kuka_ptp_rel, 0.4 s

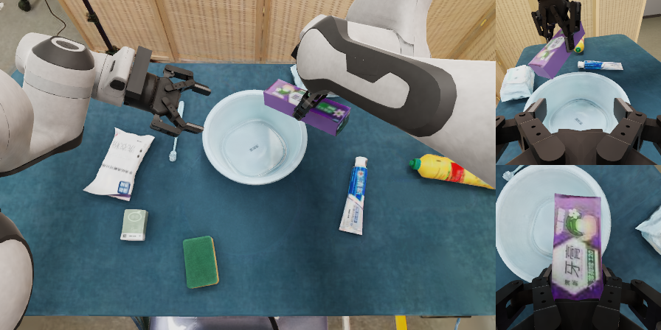R joints -28 21 36 -112 4 130 -95, 606 -150 192, -1 26 -97, 80 -58 -16, 50. L joints -9 26 13 -111 -71 99 96, 580 72 208, -7 -90 -44, -99 11 -8, 80. Camera 215 -31 826, 37 1 -93, 2 -100 0

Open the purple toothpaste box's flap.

R: PTP_REL {A1 -2.79, A2 1.83, A3 6.72, A4 -0.76, A5 4.60, A6 2.70, A7 -23.67}
R: GRIP(20.1)
L: GRIP(80.0)
